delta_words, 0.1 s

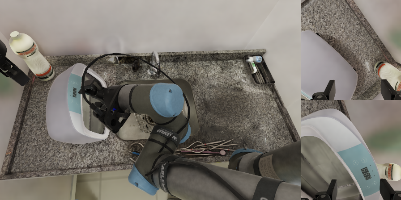R -176 524 276, -79 55 28, -48 -83 27, 66. L -363 431 298, -16 97 18, -82 -23 53, 69. Camera 760, 4 89 46, 100 -5 0

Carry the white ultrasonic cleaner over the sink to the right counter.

R right 7 up 1 near 9 tipnear 6 cw 3 tipright 1 close 1 L right 24 up 3 away 13 tipaway 4 ccw 14 tipleft 1 open 1
